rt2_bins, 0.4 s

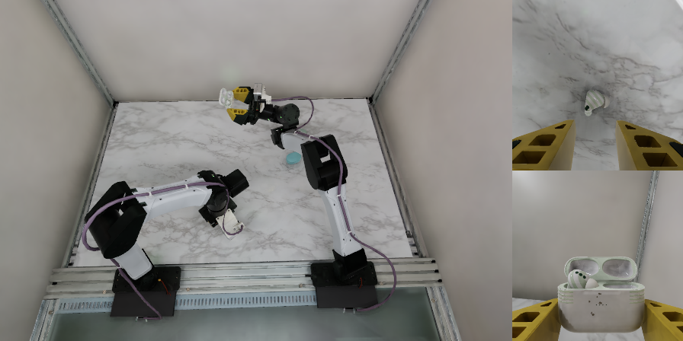R 488 40 268, 6 95 32, 98 -11 16, 58. L 186 87 43, 4 4 -100, -63 78 0, 29. Camera -147 -17 938, 50 -2 -87, -3 -100 1

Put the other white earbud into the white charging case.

0 127 128 130 128 127 128 208 126 127 115 147 104 113 159
